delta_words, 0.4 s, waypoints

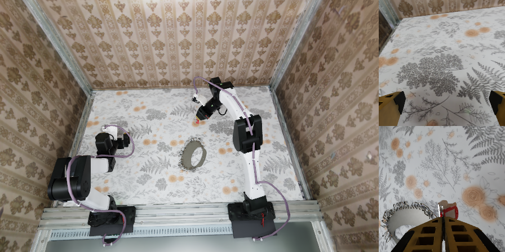R 38 861 593, -58 81 -5, 47 38 79, 2. L -386 900 519, -11 45 89, 99 10 7, 93. Camera 973, -1 85 53, 100 1 0

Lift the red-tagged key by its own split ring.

R right 28 up 36 away 26 tipaway 20 ccw 6 tipleft 3 close 2 L right 50 up 9 away 28 tipnear 8 cw 2 tipright 6 close 80
